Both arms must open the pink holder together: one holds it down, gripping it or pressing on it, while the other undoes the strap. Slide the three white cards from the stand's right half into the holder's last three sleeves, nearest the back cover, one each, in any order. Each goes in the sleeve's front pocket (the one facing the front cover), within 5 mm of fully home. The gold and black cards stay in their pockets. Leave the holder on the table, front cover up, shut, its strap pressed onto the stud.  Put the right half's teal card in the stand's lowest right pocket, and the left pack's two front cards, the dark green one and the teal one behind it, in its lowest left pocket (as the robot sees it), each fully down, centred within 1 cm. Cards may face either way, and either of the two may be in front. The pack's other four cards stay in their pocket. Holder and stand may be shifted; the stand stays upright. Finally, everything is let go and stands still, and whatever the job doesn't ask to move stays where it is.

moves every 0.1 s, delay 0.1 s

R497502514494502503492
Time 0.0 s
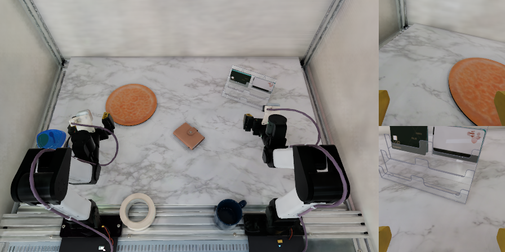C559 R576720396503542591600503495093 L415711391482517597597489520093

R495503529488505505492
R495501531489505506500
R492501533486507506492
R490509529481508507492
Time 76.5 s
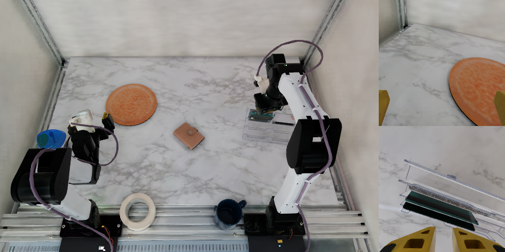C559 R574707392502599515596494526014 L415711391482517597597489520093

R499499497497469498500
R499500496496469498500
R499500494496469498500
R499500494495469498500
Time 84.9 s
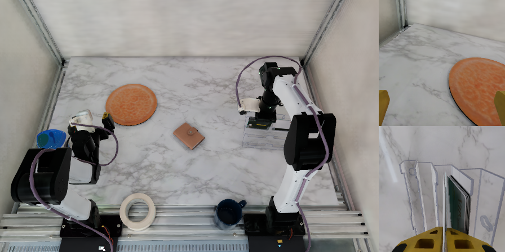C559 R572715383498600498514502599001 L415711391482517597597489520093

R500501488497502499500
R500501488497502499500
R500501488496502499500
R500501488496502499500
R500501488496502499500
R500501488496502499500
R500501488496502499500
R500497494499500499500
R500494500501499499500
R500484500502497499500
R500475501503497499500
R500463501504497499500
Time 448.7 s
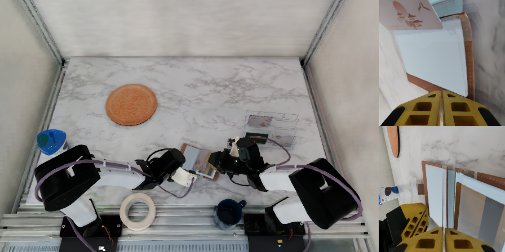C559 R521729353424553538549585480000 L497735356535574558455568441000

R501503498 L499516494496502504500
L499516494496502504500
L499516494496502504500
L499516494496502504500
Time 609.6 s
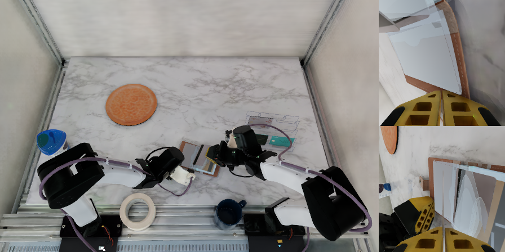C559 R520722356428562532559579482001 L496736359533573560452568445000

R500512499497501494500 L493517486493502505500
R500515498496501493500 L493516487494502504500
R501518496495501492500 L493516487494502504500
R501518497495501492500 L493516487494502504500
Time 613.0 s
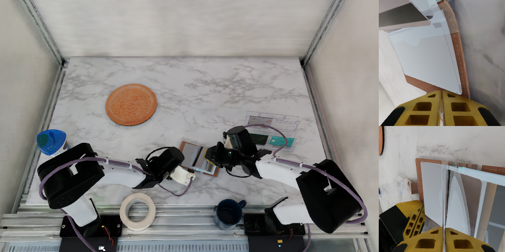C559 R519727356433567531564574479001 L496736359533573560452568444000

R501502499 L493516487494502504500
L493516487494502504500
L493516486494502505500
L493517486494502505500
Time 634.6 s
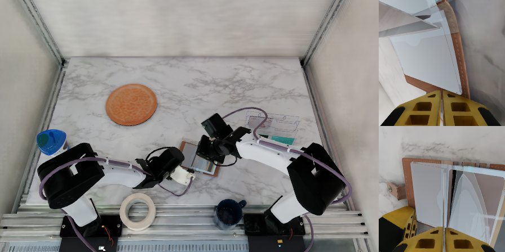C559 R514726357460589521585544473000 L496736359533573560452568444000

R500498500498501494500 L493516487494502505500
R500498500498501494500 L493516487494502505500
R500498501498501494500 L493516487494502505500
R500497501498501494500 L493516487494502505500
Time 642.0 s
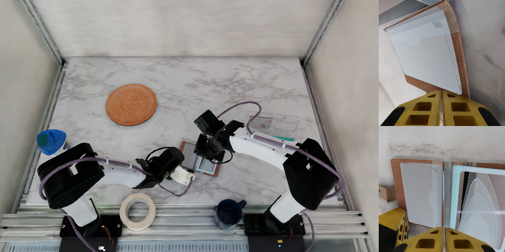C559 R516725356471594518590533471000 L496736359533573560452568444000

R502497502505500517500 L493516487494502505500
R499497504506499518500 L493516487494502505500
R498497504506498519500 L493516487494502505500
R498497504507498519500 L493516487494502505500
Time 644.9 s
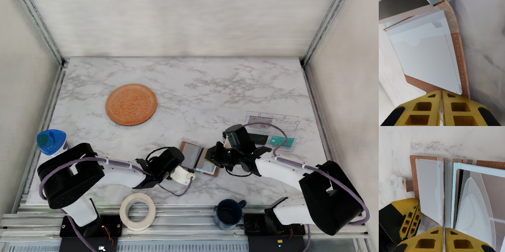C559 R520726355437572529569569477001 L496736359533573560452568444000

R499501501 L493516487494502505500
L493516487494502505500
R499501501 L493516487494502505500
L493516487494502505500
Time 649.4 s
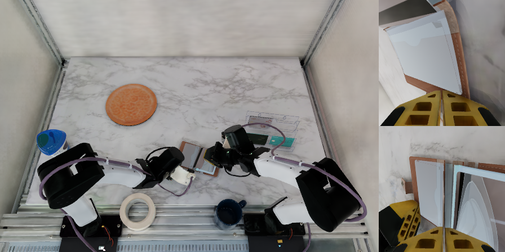C559 R519728355437571529568570478001 L496736359533573560452568444000

L493516487494502505500
L493516487494502505500
R501498500 L493516487494502505500
R502497500 L493516487494502505500
R502497499 L493516487494502505500
R503496500 L493516487494502505500
R503495500 L493516487494502505500
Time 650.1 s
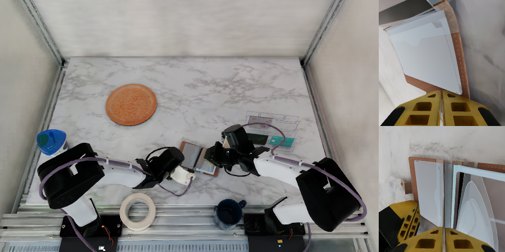C559 R519728355437572529569569477001 L496736359533573560452568444000

R502493500 L493516487494502505500
R502492500 L493516487494502505500
R501491501 L493516487494502505500
R500491501 L493516487494502505500
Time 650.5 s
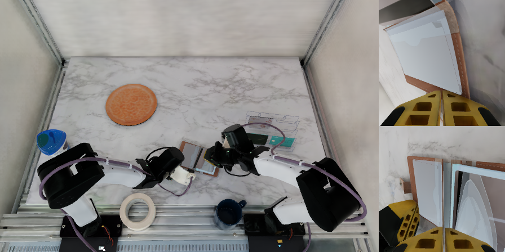C559 R519728355438573528569568476001 L496736359533573560452568444000

R499491502 L493516487494502505500
R499492503 L493516487494502505500
R498492503 L493516487494502505500
R497492502 L493516487494502505500
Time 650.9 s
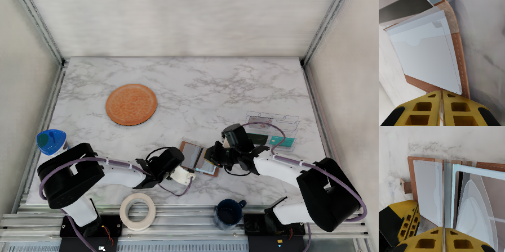C559 R519727355438573528569568476001 L496736359533573560452568444000

R497493502 L493516487494502505500
R498494502 L493516487494502505500
R499495502 L493516487494502505500
R499495502 L493516487494502505500
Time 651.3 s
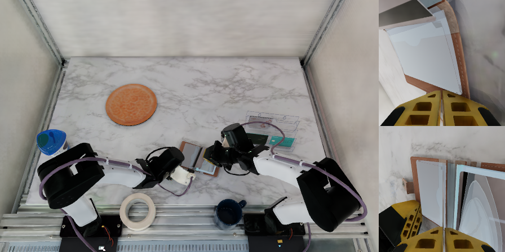C559 R519727356438573529569568476001 L496736359533573560452568444000

R499495502 L493516487494502505500
R499495501 L493516487494502505500
R499495501 L493516487494502505500
R499495501 L493516487494502505500
R499496501 L493516487494502505500
R500497501 L493516487494502505500
L493516487494502505500
L493516487494502505500
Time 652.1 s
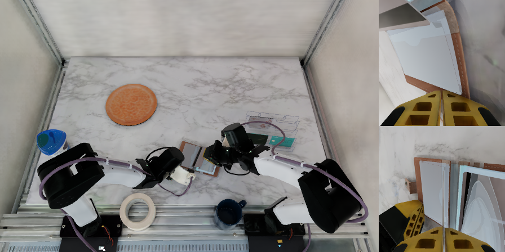C559 R519726356437572529568569477001 L496736359533573560452568444000

L493516487494502505500
L493516487494502505500
R500500500 L493516487494502505500
R500501500 L493516487494502505500
L493516487494502505500
R500502500 L493516487494502505500
R500503500 L493516487494502505500
R500503500 L493516487494502505500
R500504500 L493516487494502505500
R501504500 L493516487494502505500
R501505499 L493516487494502505500
R501506499 L493516487494502505500
R502507499 L493516487494502505500
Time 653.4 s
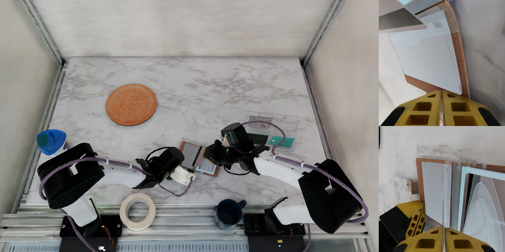C559 R518725356437571530568570478001 L496736359533573560452568444000

R502508499 L493516487494502505500
R502508498 L493516487494502505500
R502509497 L493516487494502505500
R502509497 L493516487494502505500
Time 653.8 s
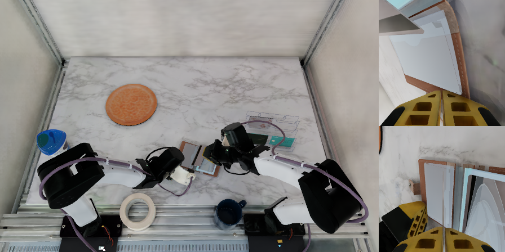C559 R518725357436571531568570478001 L496736359533573560452568444000

R503509497 L493516487494502505500
R503510496 L493516487494502505500
R503510495 L493516487494502505500
R502508496 L493516487494502505500
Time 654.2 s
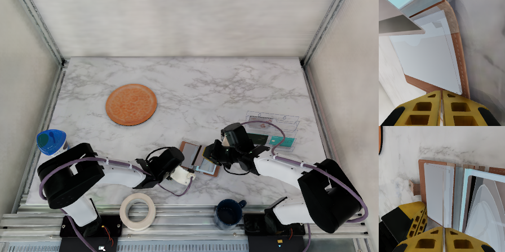C559 R518726356436571531568570478001 L496736359533573560452568444000

R501503498 L493516487494502505500
L493516487494502505500
L493516487494502505500
L493516487494502505500
L493516487494502505500
R501500499 L493516487494502505500
L493516487494502505500
R502500498 L493516487494502505500
R502500499 L493516487494502505500
R503499499 L493516487494502505500
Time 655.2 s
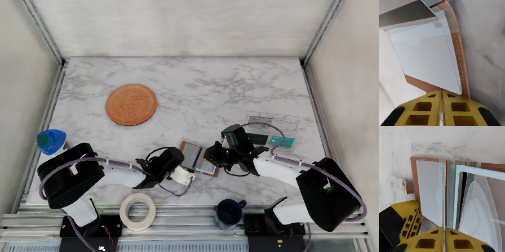C559 R519727355437572529568569477001 L496736359533573560452568444000

R502499500 L493516487494502505500
R502499500 L493516487494502505500
L493516487494502505500
R501499500 L493516487494502505500
R501500500 L493516487494502505500
L493516487494502505500
L493516487494502505500
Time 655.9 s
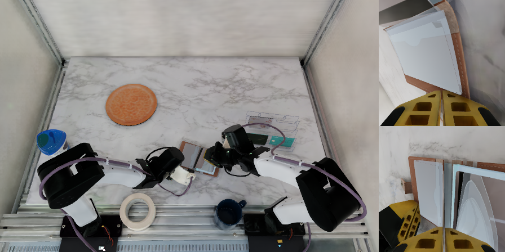C559 R519728355437572529568569477001 L496736359533573560452568444000

R501501500 L493516487494502505500
L493516487494502505500
R500501500 L493516487494502505500
L493516487494502505500
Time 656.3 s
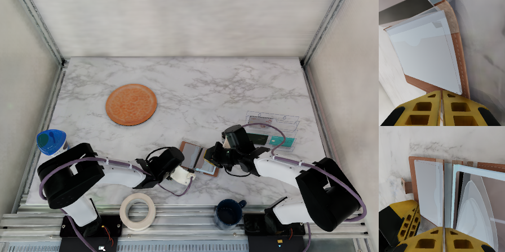C559 R519728355436572529568570477001 L496736359533573560452568444000

L493516487494502505500
L493516487494502505500
L493516487494502505500
L493516487494502505500
L493516487494502505500
L493516487494502505500
L493516487494502505500
L493516487494502505500
L493516487494502505500
L493516487494502505500
L493516487494502505500
L493516487494502505500
L493516487494502505500
R499501501 L493516487494502505500
L493516487494502505500
L493516487494502505500
R498501501 L493516487494502505500
R498500501 L493516487494502505500
R498500502 L493516487494502505500
R497500502 L493516487494502505500
R497500502 L493516487494502505500
R496500502 L493516487494502505500
R496500502 L493516487494502505500
R496500502 L493516487494502505500
R495500503 L493516487494502505500
R495500503 L493516487494502505500
R495500503 L493516487494502505500
R495500502 L493516487494502505500
R495500503 L493516487494502505500
R495499503 L493516487494502505500
R495500503 L493516487494502505500
R495500503 L493516487494502505500
R495500503 L493516487494502505500
R500500500 L493516487494502505500
L493516487494502505500
L493516487494502505500
L493516487494502505500
R500499500 L493516487494502505500
R500498500 L493516487494502505500
R500496500 L493516487494502505500
R500495500 L493516487494502505500
R500495500 L493516487494502505500
R499495501 L493516487494502505500
R498495501 L493516487494502505500
R498495501 L493516487494502505500
R498495501 L493516487494502505500
R498495501 L493516487494502505500
R498495501 L493516487494502505500
R498495501 L493516487494502505500
R498495501 L493516487494502505500
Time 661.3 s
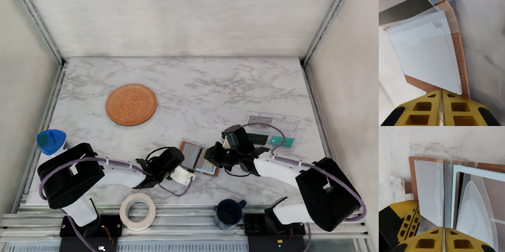C559 R519728355437572529568569477001 L496736359533573560452568444000

R498496501 L493516487494502505500
R498496501 L493516487494502505500
R498496501 L493516487494502505500
R498496501 L493516487494502505500
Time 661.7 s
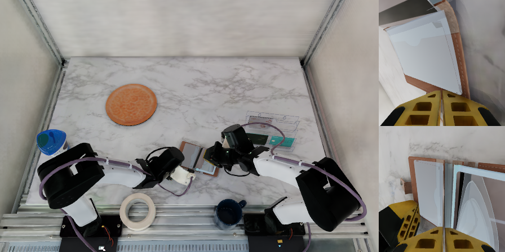C559 R519728355438573529569569477001 L496736359533573560452568444000

R498496501 L493516487494502505500
R499497501 L493516487494502505500
R499498500 L493516487494502505500
L493516487494502505500
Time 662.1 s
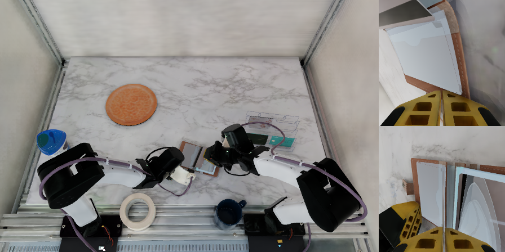C559 R519727356438572530569569477001 L496736359533573560452568444000

R499500500 L493516487494502505500
L493516487494502505500
R499501500 L493516487494502505500
R499502500 L493516487494502505500
R499502500 L493516487494502505500
R499502500 L493516487494502505500
R499503500 L493516487494502505500
R499504500 L493516487494502505500
R499504500 L493516487494502505500
R500505499 L493516487494502505500
R500505499 L493516487494502505500
R500506498 L493516487494502505500
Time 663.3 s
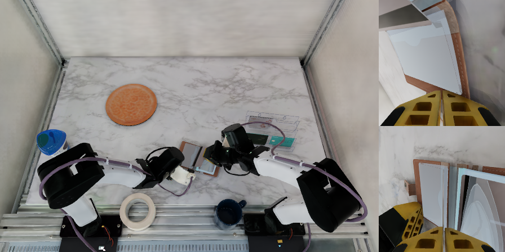C559 R519726356437572530568570478001 L496736359533573560452568444000

R500506498 L493516487494502505500
R500506498 L493516487494502505500
R501506497 L493516487494502505500
R501505497 L493516487494502505500
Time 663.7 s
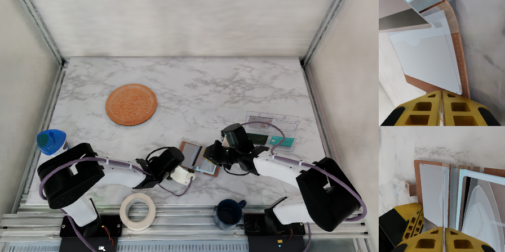C559 R519726357437571531568570478001 L496736359533573560452568444000

R502505497 L493516487494502505500
R502505497 L493516487494502505500
R502504498 L493516487494502505500
R501502499 L493516487494502505500
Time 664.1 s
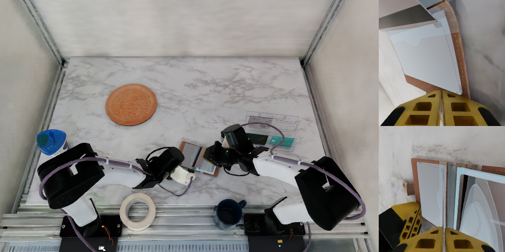C559 R519727356437571530568570478001 L496736359533573560452568444000

R501501499 L493516487494502505500
R501502499 L493516487494502505500
R501501499 L493516487494502505500
R501501499 L493516487494502505500
R501501499 L493516487494502505500
L493516487494502505500
R501501499 L493516487494502505500
R501501499 L493516487494502505500
L493516487494502505500
L493516487494502505500
L493516487494502505500
L493516487494502505500
L493516487494502505500
L493516487494502505500
L493516487494502505500
L493516487494502505500
R500501500 L493516487494502505500
L493516487494502505500
R499501500 L493516487494502505500
L493516487494502505500
R498501501 L493516487494502505500
R498501501 L493516487494502505500
R497501501 L493516487494502505500
R497501501 L493516487494502505500
R496501501 L493516487494502505500
R496501501 L493516487494502505500
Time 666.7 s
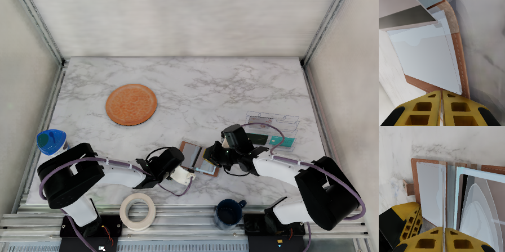C559 R519727356437571530568570477001 L496736359533573560452568444000

R495501501 L493516487494502505500
R495501502 L493516487494502505500
R495500502 L493516487494502505500
R495501502 L493516487494502505500
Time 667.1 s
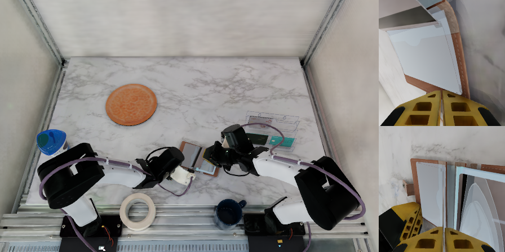C559 R518728356437571530567570476001 L496736359533573560452568444000

R495500502 L493516487494502505500
R495500502 L493516487494502505500
R496500502 L493516487494502505500
R498500502 L493516487494502505500
R498500502 L493516487494502505500
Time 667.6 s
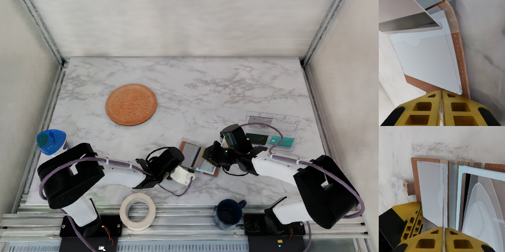C559 R518728356436571529567570476000 L496736359533573560452568444000

R500500500500500500500 L493516487494502505500
L493516487494502505500
L493516487494502505500
L493516487494502505500
R501498500 L493516487494502505500
R501497500 L493516487494502505500
R501496500 L493516487494502505500
R502495500 L493516487494502505500
R503495500501500503500 L493516487494502505500
R505496500502500505500 L493516487494502505500
R506496500503500507500 L493516487494502505500
R506496498504500508500 L493516487494502505500
R507496498504500509500 L493516487494502505500
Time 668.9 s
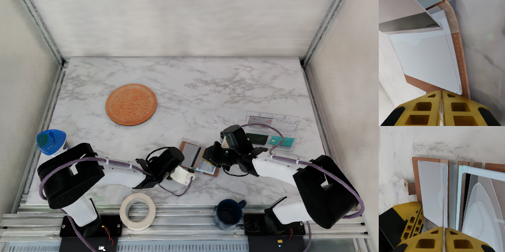C559 R518728356434569530566572477000 L496736359533573560452568444000

R507496499504500509500 L493516487494502505500
R507496500504499509500 L493516487494502505500
R507496500505499509500 L493516487494502505500
R505496501505499507500 L493516487494502505500
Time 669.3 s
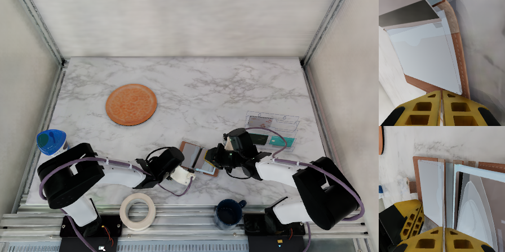C559 R519728355430564531561576478000 L496736359533573560452568444000

R503496501504499506500 L493516487494502505500
R501495502504499504500 L493516487494502505500
R501496502503499504500 L493516487494502505500
R501496502503499503500 L493516487494502505500
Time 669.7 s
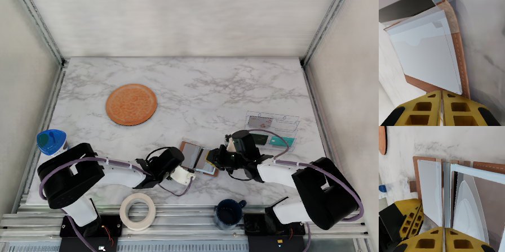C559 R520729355428562532558578478000 L496736359533573560452568444000

R501496502503499503500 L493516487494502505500
R501496502503499503500 L493516487494502505500
R501496502503499503500 L493516487494502505500
R501495502503499503500 L493516487494502505500
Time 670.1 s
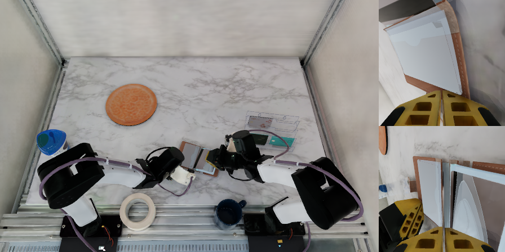C559 R521729355428562532558579478000 L496736359533573560452568444000

R500495503503499502500 L493516487494502505500
R499495503503499502500 L493516487494502505500
R498495502503499501500 L493516487494502505500
R498496502 L493516487494502505500
